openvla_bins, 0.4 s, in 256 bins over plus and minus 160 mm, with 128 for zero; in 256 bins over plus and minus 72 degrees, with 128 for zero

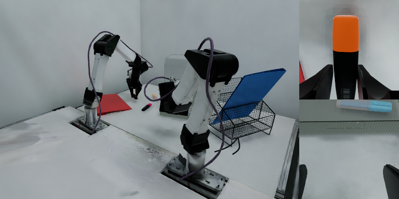R 133 47 982, 35 -7 93, 93 13 -34, 83. L -106 -32 1362, -19 72 67, 92 -11 38, 24. Camera 516, 0 -93 -37

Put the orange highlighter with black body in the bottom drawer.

128 128 128 128 128 128 237 142 131 73 138 177 150 24
